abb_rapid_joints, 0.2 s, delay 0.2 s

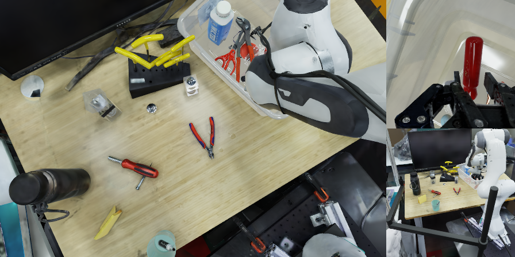R joints -8 21 -10 -126 0 137 40, 478 -172 50, -20 -2 -98, 84 51 -18, 41. Camera 433 150 746, 12 -10 -99, -59 -81 0
MoveAbsJ [-8.4,21.5,-9.5,-125.8,-0.2,137.3,40.1], vmax, fine, tool0;
g_MoveTo 40.6;

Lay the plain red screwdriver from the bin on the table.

MoveAbsJ [-8.8,23.2,-8.9,-127.4,0.9,142.0,39.4], vmax, fine, tool0;
g_MoveTo 40.4;
